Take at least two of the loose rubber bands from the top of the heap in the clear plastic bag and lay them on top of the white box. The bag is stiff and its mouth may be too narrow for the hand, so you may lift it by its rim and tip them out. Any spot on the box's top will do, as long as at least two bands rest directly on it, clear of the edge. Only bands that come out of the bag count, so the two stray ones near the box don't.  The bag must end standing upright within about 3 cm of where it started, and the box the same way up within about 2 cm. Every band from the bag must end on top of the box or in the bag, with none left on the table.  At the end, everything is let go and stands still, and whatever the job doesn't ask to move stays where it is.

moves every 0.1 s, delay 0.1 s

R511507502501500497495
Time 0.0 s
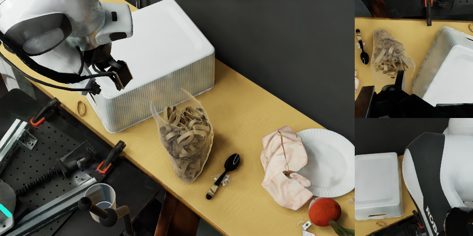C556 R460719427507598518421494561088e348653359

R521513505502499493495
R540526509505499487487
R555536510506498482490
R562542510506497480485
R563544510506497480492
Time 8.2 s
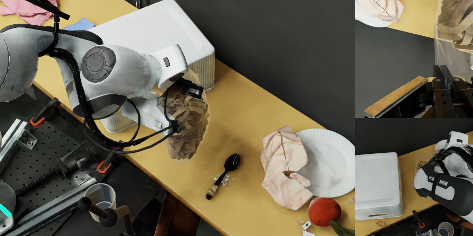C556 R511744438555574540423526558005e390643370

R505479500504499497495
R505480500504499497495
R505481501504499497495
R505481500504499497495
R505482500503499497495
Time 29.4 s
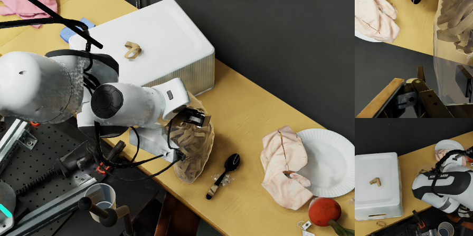C556 R513768437556572540423528557044e413652369

R484464492
R482464490499501501517
R481464491498501501517
R480464494499501501530
R479463497499501501521
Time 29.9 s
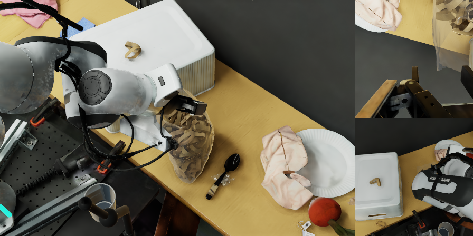C556 R509754436557572541423528557060e397646369

R472468508499502503523
R465472519500502505514
R455482536501503508508
R447491548501503510500
R442498555501504511500
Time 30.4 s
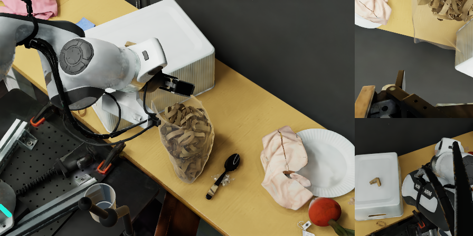C556 R498744444553575540422525558088e380642374

R440501558501505512500
R441502556501506513500
R443502555501506513500
R449501549501506511500
R454499546501506510500
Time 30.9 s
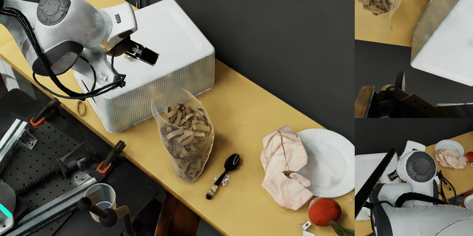C556 R475745469541582540420511559088e371640383

R463498540501506509500
R469497536500505508500
R477497529500505507500
R481498525500505506500
R488499519500504505500
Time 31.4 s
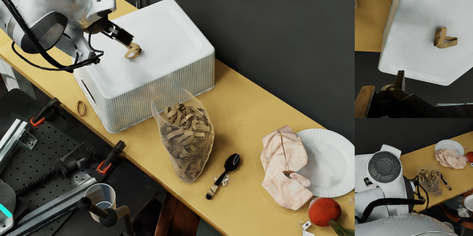C556 R460746485534585540421503562088e368640387

R492500515500504504500
R497500509499503503500
R499500506499503502500
R501499503499503502500
R502499502
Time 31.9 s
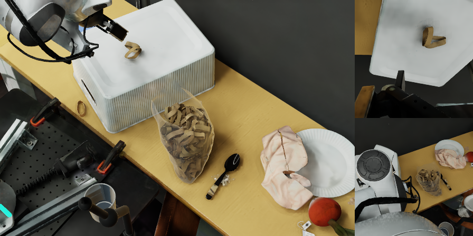C556 R457746489532586539422500563088e368640388

R502498501
R503498501
R503498501
R503499500
hold
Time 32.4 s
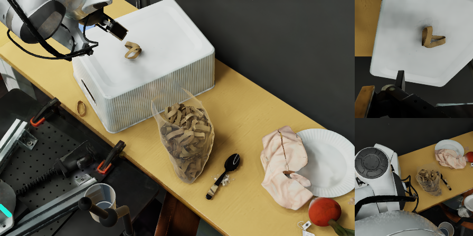C556 R457745490532587538423500564088e368640389

hold
hold
hold
hold
hold
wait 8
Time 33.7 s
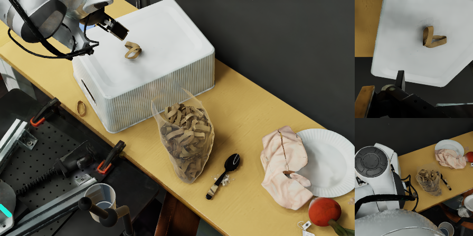C556 R457746490532587538424500565088e368640389

hold
hold
hold
hold
hold
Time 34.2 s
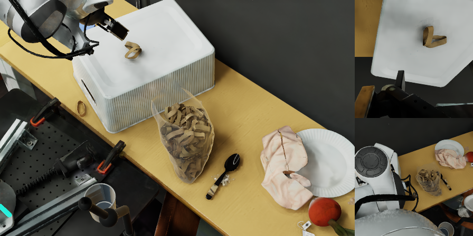C556 R457746490532587538424500565088e368640389

done
